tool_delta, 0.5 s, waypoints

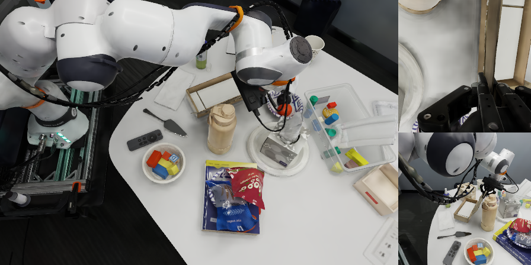R 176 760 559, -20 93 31, -41 -36 84, 7. Camera 918, 0 88 47, 100 0 0

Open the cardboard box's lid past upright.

R503500496500501501493
